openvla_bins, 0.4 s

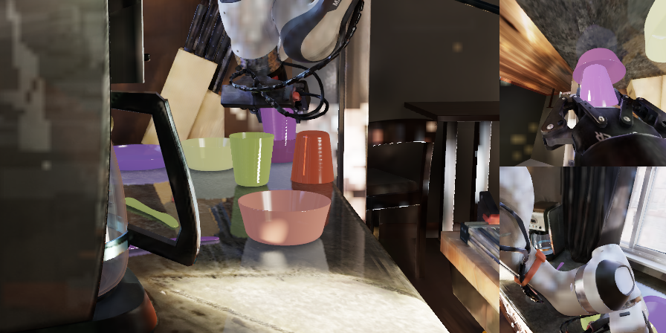R 61 -96 1495, 24 60 76, -95 -4 32, 75. Camera 271, 0 -98 -19

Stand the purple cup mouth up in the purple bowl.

128 136 130 128 127 129 99
